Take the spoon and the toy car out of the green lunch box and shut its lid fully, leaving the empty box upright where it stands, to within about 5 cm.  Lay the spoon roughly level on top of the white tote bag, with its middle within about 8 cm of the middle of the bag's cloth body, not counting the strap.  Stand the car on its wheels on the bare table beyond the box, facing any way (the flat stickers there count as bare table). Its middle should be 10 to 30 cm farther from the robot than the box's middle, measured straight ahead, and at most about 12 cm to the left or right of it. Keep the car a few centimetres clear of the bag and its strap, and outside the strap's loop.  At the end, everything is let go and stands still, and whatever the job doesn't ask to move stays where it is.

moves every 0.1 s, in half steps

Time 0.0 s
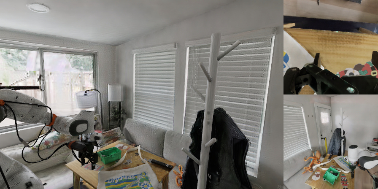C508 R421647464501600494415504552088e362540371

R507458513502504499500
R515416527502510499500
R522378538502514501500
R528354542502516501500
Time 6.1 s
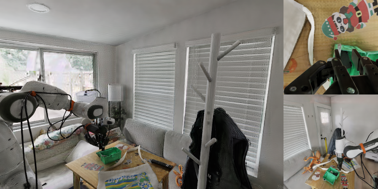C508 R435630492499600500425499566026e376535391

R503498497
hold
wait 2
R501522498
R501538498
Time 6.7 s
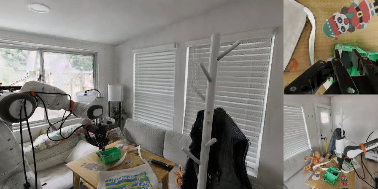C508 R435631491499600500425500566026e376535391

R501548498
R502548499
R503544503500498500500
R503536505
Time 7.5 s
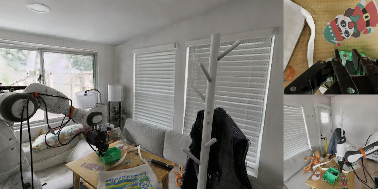C508 R435640490500600500424500565026e376535392

R504524507
R504518507
R504514507
R504508507
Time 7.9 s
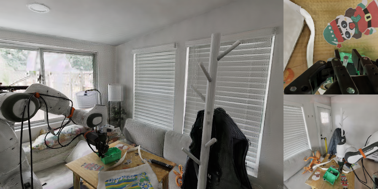C508 R435642490500600500424500565026e377535392

R504506509
R504506509500500500474
R504506507500500500474
R504506507500500500477
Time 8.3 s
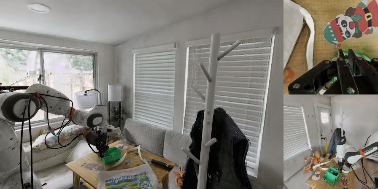C508 R435642490500600500424500565011e377535393

R502504506500500500488
R501502504498500501492
R501502504498500501492
R501500502498500501492
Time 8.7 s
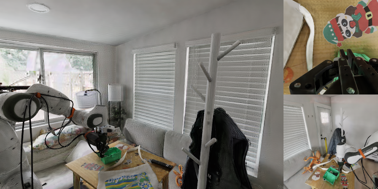C508 R436643490500600500424500565008e378535393

R499500502
hold
hold
hold
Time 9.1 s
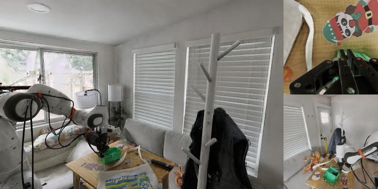C508 R436643491500600500424500565008e378535394

hold
hold
hold
R499498496
R499498496
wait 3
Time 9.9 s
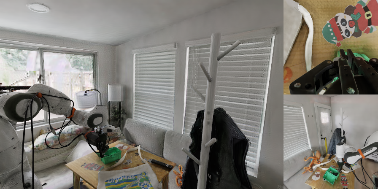C508 R435643491500600499424500565008e378535394

hold
R501452498
R501406498
R507364496
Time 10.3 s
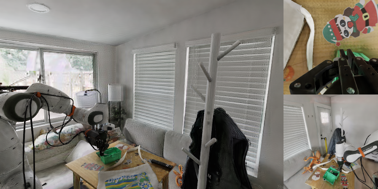C508 R435637491499600498424501565008e377535393

R510342491
R518374475508514492492
R527416462511526485492
R536466447511536480492
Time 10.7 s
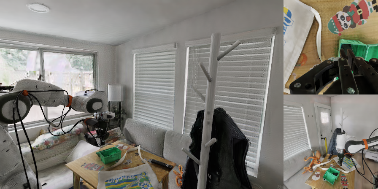C508 R438619488503600500430502571008e372536387

R539496436513542478492
R540514430514544476492
R544520429517544471492
R541522427517544469492
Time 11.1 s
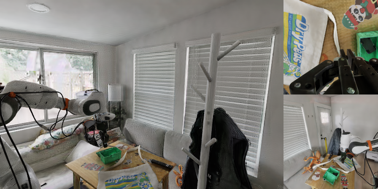C508 R445619479513599501449506586008e366537382

R541520427519544468492
R539520428519546468492
R542520429519546468492
R540524432519544468492
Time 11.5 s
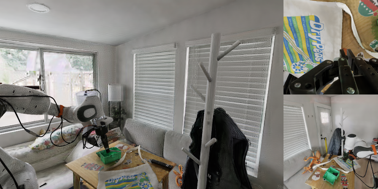C508 R451622470525597502469506595008e358539378

R539526434517544469492
R537536437517542471492
R537544437515542471492
R534558441511536479492
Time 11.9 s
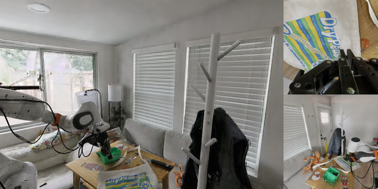C508 R457628460538592498496503600008e350542378

R533568444509530485492
R528566456506522490492
R527570462506520492492
R524572473505518495492
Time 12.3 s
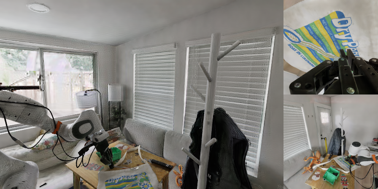C508 R461638452541591493511503599008e348542382

R522572480505514495492
R516556490505510497492
R513548495505506497492
R512542499505504497492
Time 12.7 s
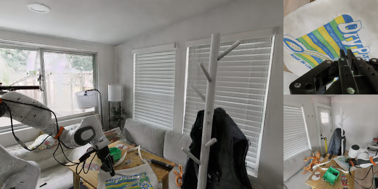C508 R463646449541591490518503598008e351541387

R510538499505502497492
R508530500505500497492
R507526502505500497492
R505524505505498497492
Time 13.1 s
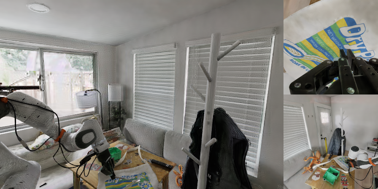C508 R463650448541591489520503598008e353540389

R503524505505498497492
R503524505505498497492
R503524505505496497492
R503524505505496497492
